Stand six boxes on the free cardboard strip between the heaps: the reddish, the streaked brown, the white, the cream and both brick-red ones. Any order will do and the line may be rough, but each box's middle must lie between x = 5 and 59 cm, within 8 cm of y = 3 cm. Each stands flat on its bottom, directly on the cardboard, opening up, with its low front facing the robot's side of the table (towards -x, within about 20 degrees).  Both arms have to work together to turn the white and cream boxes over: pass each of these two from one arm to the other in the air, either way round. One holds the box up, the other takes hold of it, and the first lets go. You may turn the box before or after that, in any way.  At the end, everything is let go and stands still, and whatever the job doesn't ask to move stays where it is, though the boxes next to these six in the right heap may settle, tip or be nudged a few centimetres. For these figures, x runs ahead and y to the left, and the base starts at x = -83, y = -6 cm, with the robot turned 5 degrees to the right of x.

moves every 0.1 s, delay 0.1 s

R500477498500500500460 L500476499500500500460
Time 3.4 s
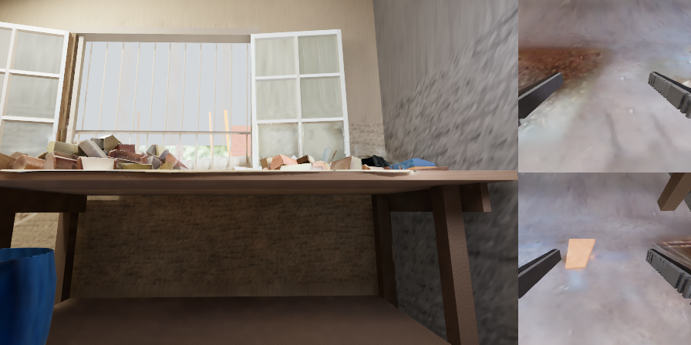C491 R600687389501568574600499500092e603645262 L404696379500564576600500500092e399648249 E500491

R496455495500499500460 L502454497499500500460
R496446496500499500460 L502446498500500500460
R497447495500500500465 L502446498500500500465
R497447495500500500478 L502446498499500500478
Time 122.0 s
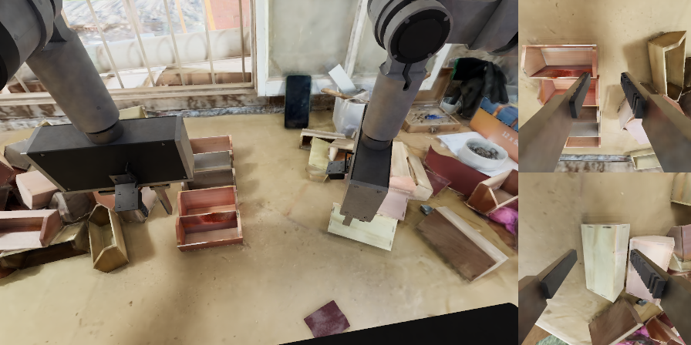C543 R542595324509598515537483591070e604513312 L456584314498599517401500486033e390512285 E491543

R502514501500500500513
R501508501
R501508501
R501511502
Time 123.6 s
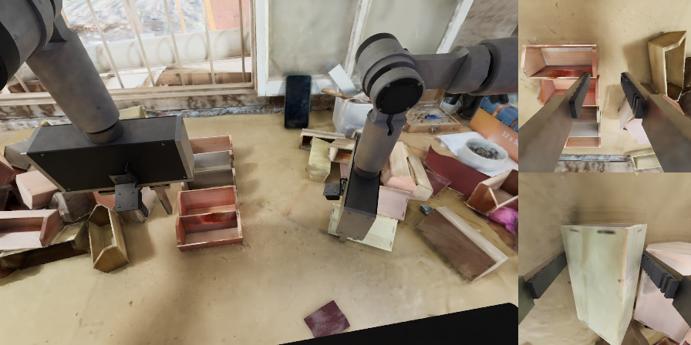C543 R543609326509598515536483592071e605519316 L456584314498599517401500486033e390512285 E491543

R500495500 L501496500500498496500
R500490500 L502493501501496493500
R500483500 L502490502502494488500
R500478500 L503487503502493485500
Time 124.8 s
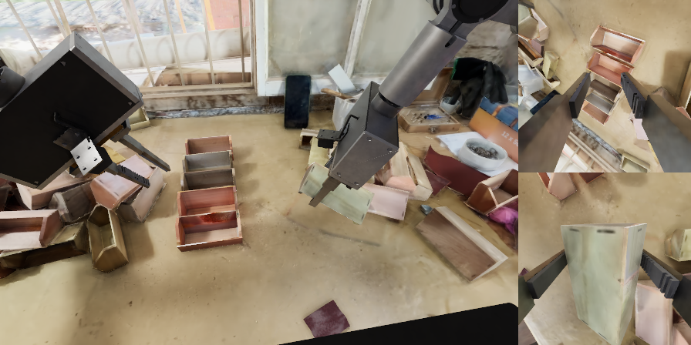C543 R522581328462592509537506593071e620520312 L460563318546584530425554463033e362519275 E491543

R471470503498499519490 L504476505502492484500
R471470503498499519490 L503476505502492484500
R470470503497499519490 L503475505503492484500
R471470503497499519490 L504475505503492484500
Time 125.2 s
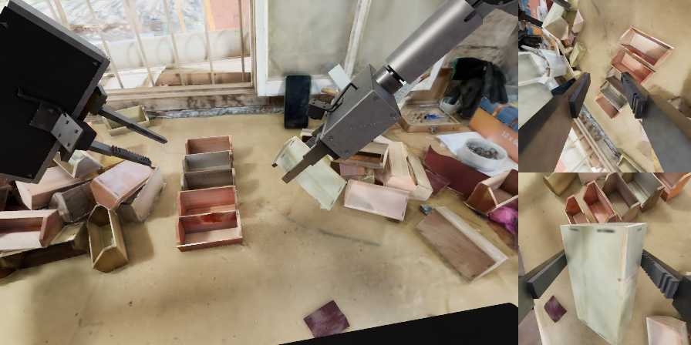C543 R507567329435576505531520593071e624527313 L462551321561568541448573457033e353524270 E491543

R471470503497500519490 L504475506503492484500
R471470503497500519490 L503475506503492484500
R471470503498499519490 L503475505503493484500
R471470503498499519490 L503475505503493484500
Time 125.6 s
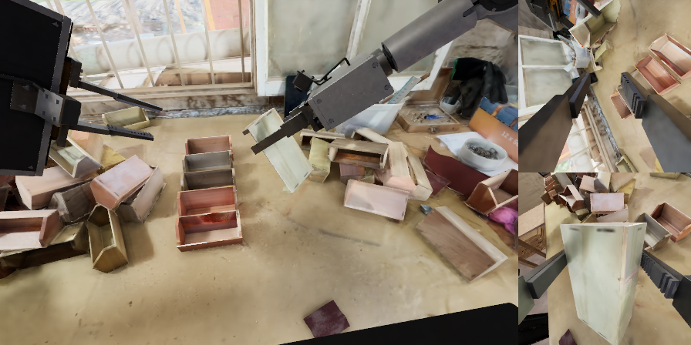C543 R496555331418557503524530592071e625534315 L464542323570552549469584455033e348528266 E491543

R471470503497499519490 L503475505502492484500
R472470503497499519490 L503475505502492484500
R471470503497499520490 L503475505503492484500
R471470503497499519490 L503476505503492485500
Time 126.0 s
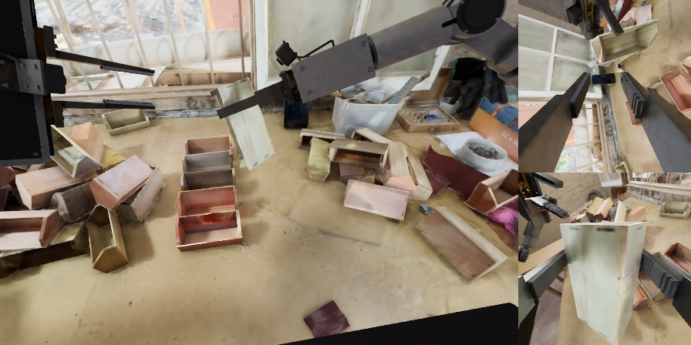C543 R484542332405531500512538592071e622543319 L466531324574533559496589455033e344531264 E491543

R476475502497499516490 L503479504503494487500
R480480501498499513490 L502484504503496490500
R490490501499500506490 L501492502501498495500
R497497500 L500497500
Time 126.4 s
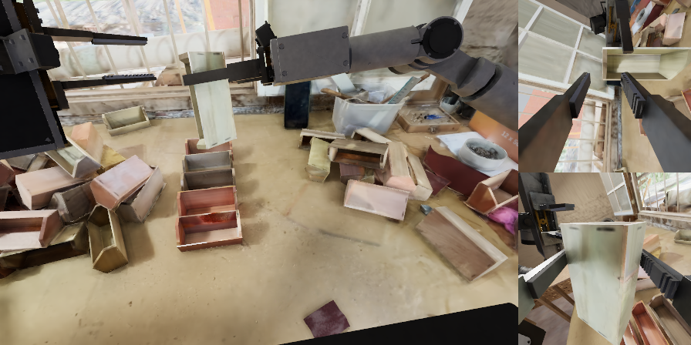C543 R476534332401513498504542591071e618551322 L466525326573520565512590458033e344533264 E491543

hold
hold
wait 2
L509501508501500501500
L517502514
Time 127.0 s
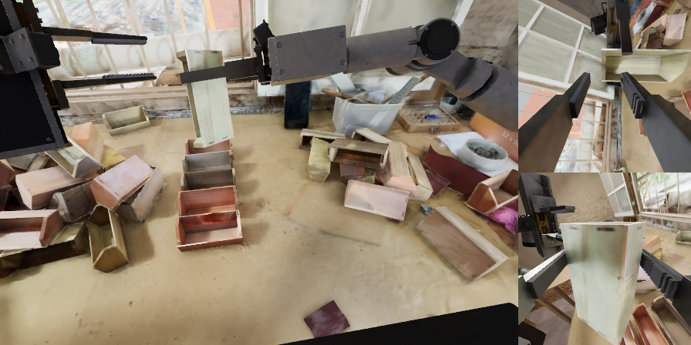C543 R476534333401513498504542591071e617551322 L468524328573520565512590459033e345533266 E491543

L513502510500501501500
L510502508
L511502509
L511503508
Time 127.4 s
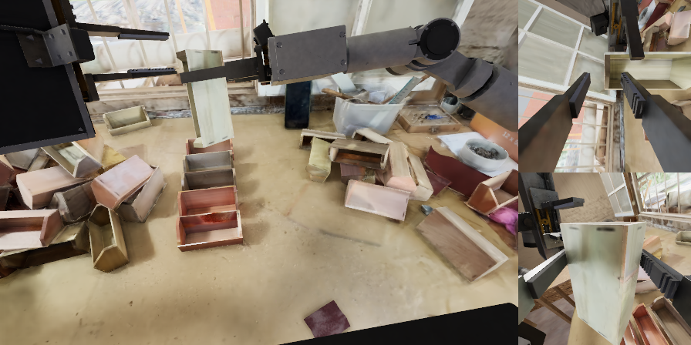C543 R476534333401513498504542591071e617551322 L473525332574520564511590459033e349531270 E491543

L508502506500500501500
L506501505
L505501505
L504501504
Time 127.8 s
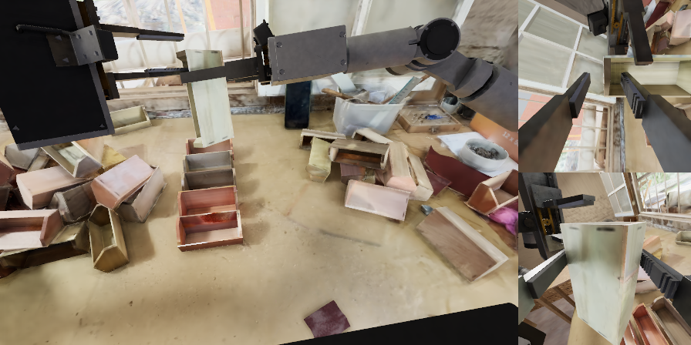C543 R476534333401513498504542591071e617551322 L476526333574521564510591459033e351531273 E491543

L504501503
L504501503
L504501503
L504500503
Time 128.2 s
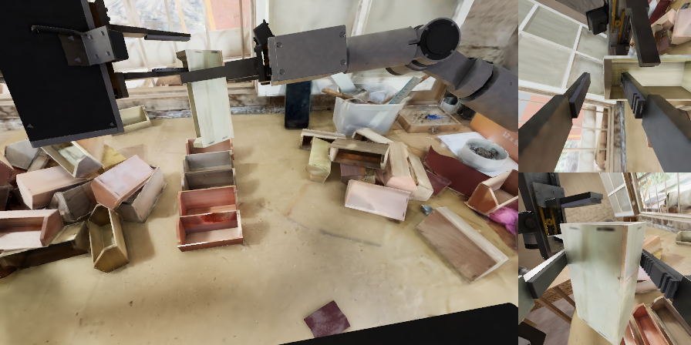C543 R476534333401513498504542591071e617551322 L477527335574521564510591459033e353531274 E491543

L503500502
L501500501500500500466
L500500500500500500466
L500500500500500500477
